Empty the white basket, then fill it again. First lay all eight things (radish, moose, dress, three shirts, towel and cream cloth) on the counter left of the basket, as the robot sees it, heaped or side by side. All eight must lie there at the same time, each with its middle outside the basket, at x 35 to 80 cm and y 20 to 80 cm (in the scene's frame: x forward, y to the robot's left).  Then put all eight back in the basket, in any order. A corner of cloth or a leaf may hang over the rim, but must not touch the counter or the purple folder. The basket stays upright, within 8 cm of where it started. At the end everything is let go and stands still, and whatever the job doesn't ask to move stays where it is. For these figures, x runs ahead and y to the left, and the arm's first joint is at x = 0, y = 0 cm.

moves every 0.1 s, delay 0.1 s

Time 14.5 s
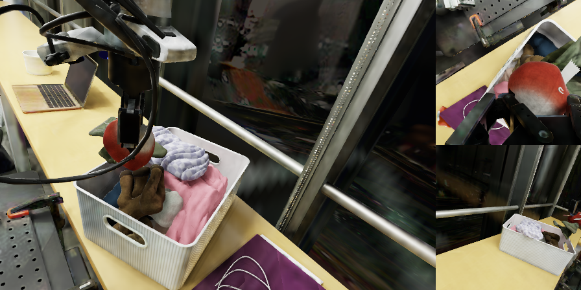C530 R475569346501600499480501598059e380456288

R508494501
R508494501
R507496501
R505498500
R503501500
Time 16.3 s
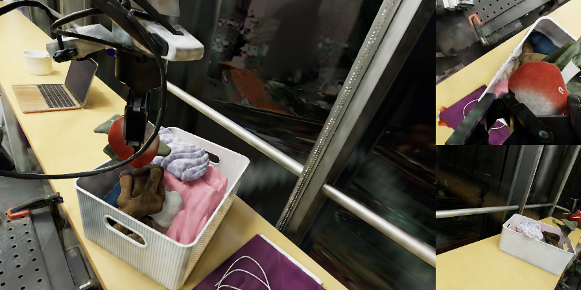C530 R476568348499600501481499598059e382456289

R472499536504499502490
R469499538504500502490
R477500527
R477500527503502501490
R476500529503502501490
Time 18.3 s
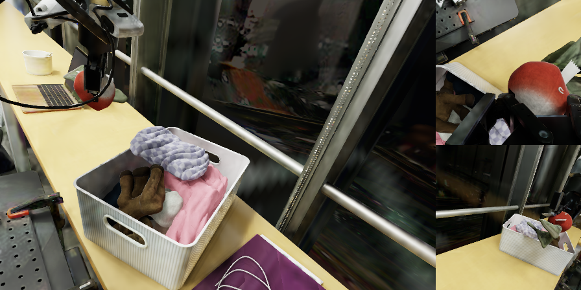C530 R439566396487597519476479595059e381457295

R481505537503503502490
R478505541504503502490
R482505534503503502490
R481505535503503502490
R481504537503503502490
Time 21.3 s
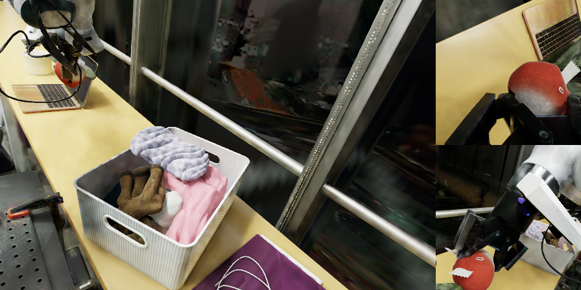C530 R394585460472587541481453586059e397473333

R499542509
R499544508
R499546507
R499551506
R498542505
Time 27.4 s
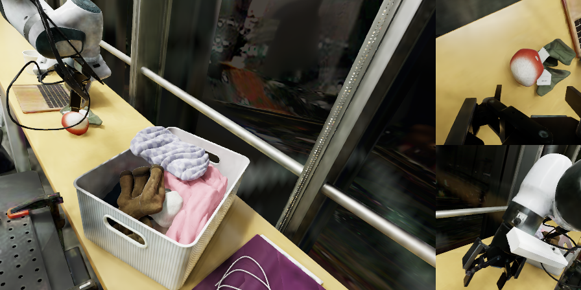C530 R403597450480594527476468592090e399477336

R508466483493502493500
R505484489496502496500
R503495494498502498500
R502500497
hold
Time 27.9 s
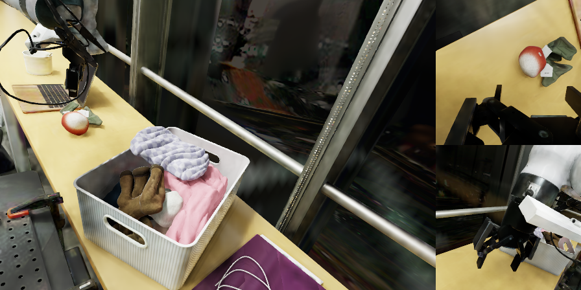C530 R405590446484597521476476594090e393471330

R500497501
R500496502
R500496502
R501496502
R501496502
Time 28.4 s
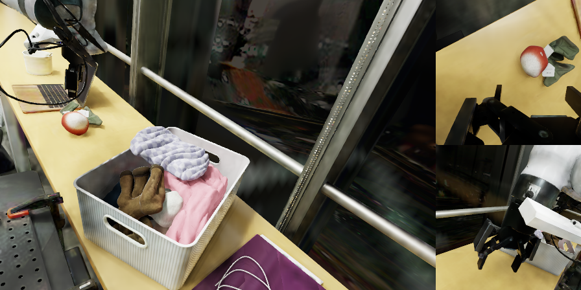C530 R404589446486597521476476594090e392470330

R501498501
hold
hold
hold
hold
R511501493500497499471
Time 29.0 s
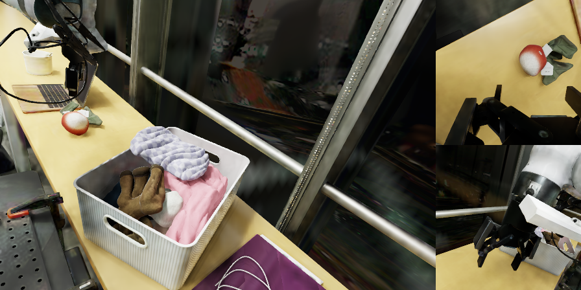C530 R405589446486597521476476594090e393470330

R522501486499493498471
R533501478499490497473
R540500472498488497483
R542499468498487497493
R530499474499489498500
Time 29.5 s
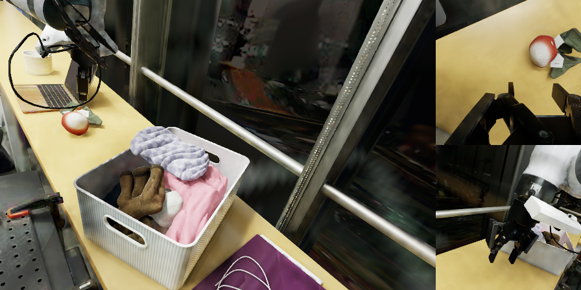C530 R416589440488598518468479592060e394470328

R529499474499489498500
R529499473499487498500
R533499470498486498500
R528499474499489498500
R530499474499489498500
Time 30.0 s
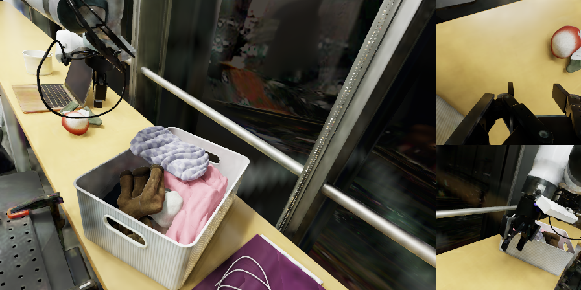C530 R429589432488598515457481588061e397469325

R530499473499487498500
R534499470498486498500
R527499475499488498500
R529499475499488498500
R530500474499488498500
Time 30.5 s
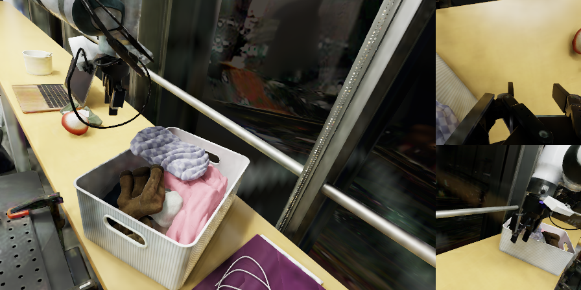C530 R441589423490599512446485583061e400468322

R534500471499486498500
R528499476499489499500
R529497476499488498500
R530494476499487498500
R534492474499486498500
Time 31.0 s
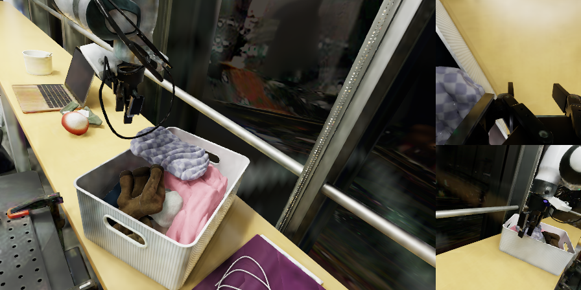C530 R453589414492599508436488576061e402467320

R528493479499488499500
R529487481499488498500
R529483482499487498500
R532478481499486498500
R527481484499488498500
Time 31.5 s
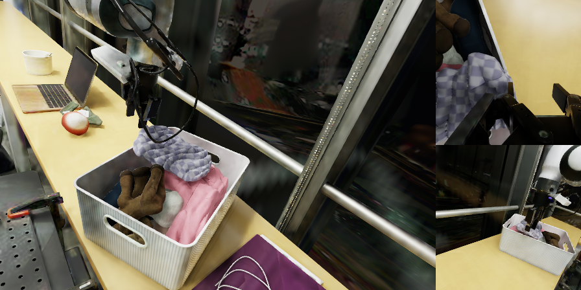C530 R464585406494600505426492567061e403467317

R535473479499486498500
R542466475498483497500
R549458470498480497500
R553453468498479496500
R547459473499481497500
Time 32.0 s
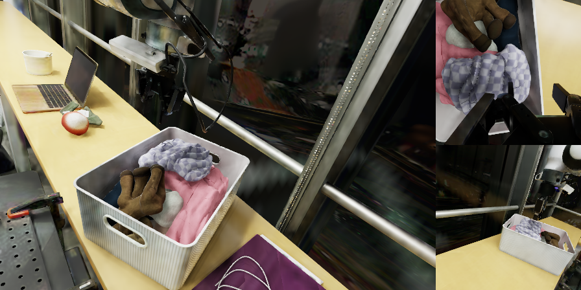C530 R480572395498600501415498553061e404465313

R538466479499483498500
R522480489499488499500
R511492498500492500500
R504499503500494501500
R501501504500495501500
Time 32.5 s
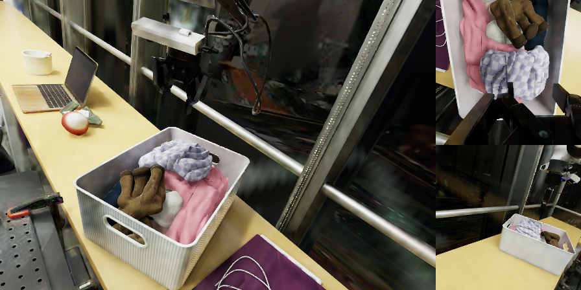C530 R490563389501600500410501543061e404464310

R501501504500496501500
R502501505500496501500
R502501505501497501500
R502502505
R502502503
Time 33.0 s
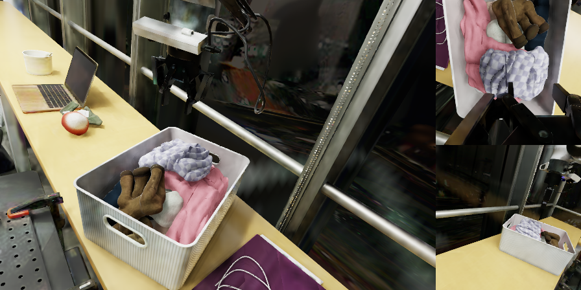C530 R490563389500600500408500540061e405465310

R501502502
hold
hold
hold
R498499501
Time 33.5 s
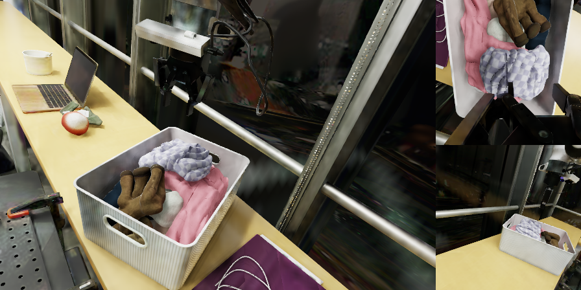C530 R490564390500600500408500540061e405465311

R498499501
R498499501
hold
hold
hold
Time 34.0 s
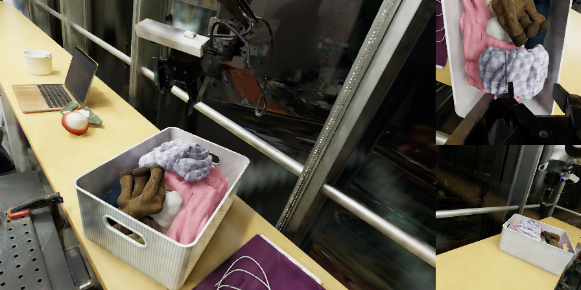C530 R490564390500600501408499540061e406465311

hold
R500511498500499499500
R501523496500497499500
R502538495500496499500
R504549494500496499500
R505554494500496499500
R504555495500497499500
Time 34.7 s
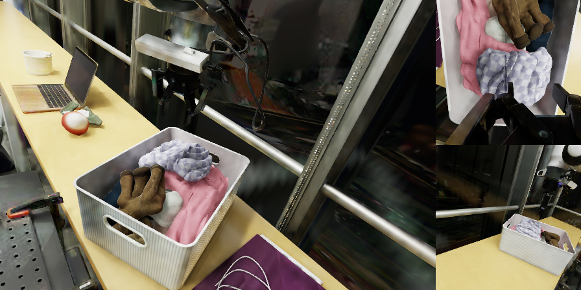C530 R490575389499600500407499537061e408467313

R503554497
R502551498
R502546499
R502542499
R502534499
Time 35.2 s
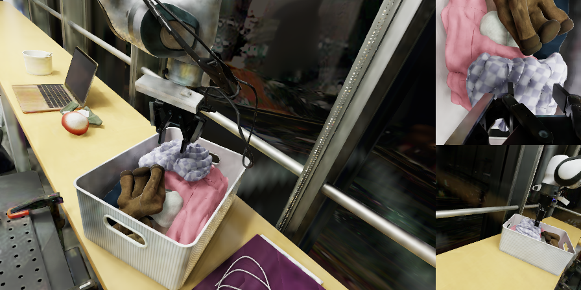C530 R491593388498600500407498536061e413471317

R502528498
R502524498500499497500
R502522498500499497500
R501517497500499497500
R501511497500499497500
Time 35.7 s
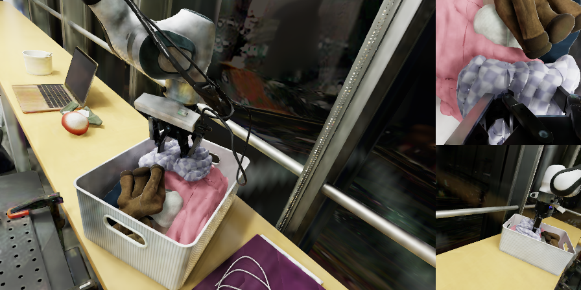C530 R491601389498600500407498536061e416474319

R501507497500499497460
R501504497500499497460
R501503497500499497460
R501503497500499497460
R501503496499499498461
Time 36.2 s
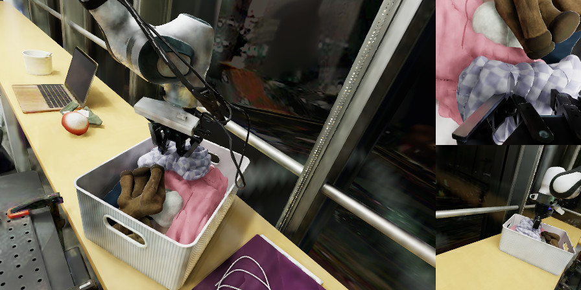C530 R491602389499600501407498536030e417474319

R500502496499499498471
R500500497499499499473
R500499498500500499479
R500498499500500500482
R500498499500500500483
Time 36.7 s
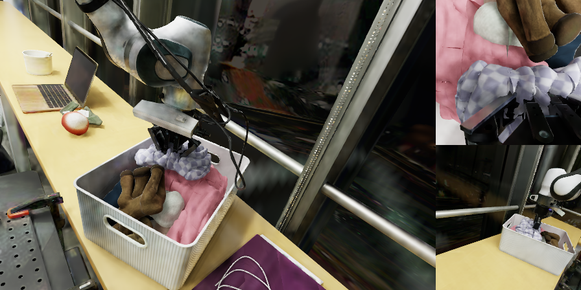C530 R491603388500600501406500534017e417474319

R500498499500500500484
R500498499500500500484
R500498499
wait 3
R499490500
R499481500
R499462500
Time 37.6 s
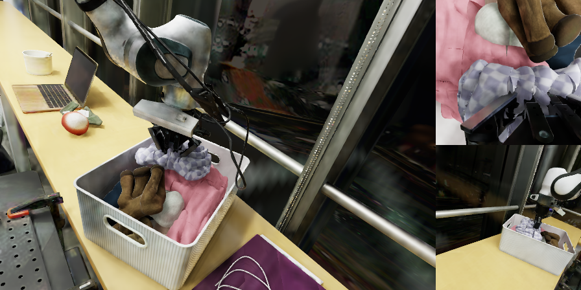C530 R491601388501600501406500535016e415473318

R498447499
R498432500
R499423501
R499429502
R499440503
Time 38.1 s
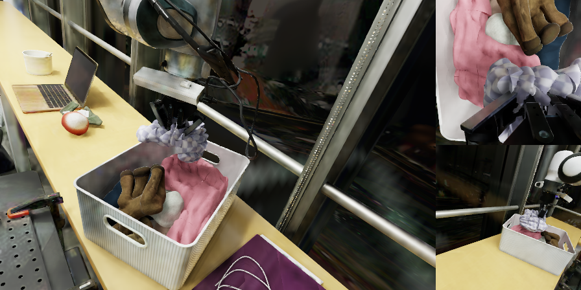C530 R491579387502600501406501535016e409467313

R499464504
R499484505
R499497506
R500502506
R500502507
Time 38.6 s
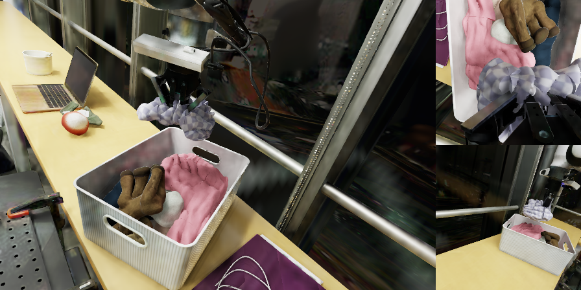C530 R491570386502600500406502535016e405465310

R501502507
R501502507
R502501507
R501500506
R501500505
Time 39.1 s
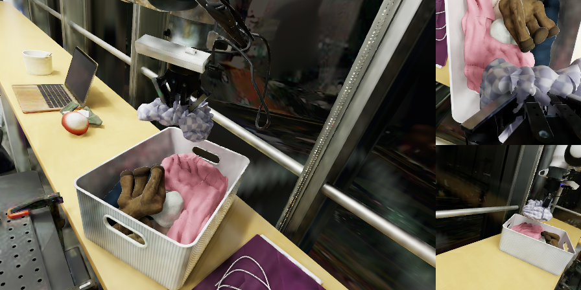C530 R491570387500600500406500534016e406465311

R500499503
hold
hold
hold
R499500498
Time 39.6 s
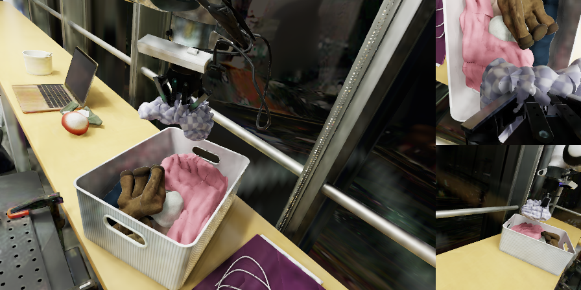C530 R491570388500600501406500534016e407466311

R499500498
R499500498
R499500498
R499500498
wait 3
R491500510500502500490
R484500521
R477500532499505500490
R473500539499506499490
R473500543499507499490
